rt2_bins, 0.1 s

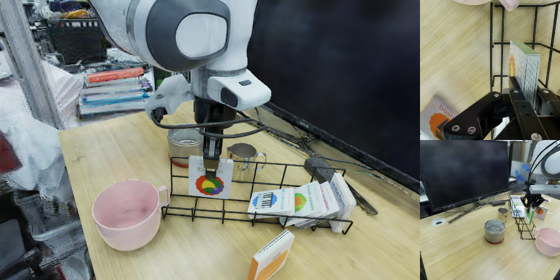R 531 -28 132, -3 1 -100, 72 69 -2, 15. Camera 272 -298 455, 57 61 -56, 75 -67 3

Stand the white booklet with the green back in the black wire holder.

0 128 128 123 129 128 127 255
